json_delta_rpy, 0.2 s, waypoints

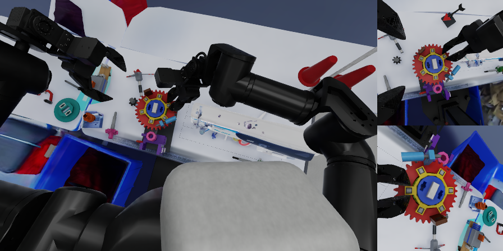R 349 182 185, -24 44 -86, 88 48 0, 19. L 329 326 321, 0 -38 -93, -99 14 -5, 91. Camera 149 58 863, 20 5 -98, 24 -97 0

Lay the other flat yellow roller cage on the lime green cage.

{"right": {"grip": 0.34}, "left": {"position": {"x": 0.0, "y": 0.1, "z": -0.3}, "grip": 1.00}}
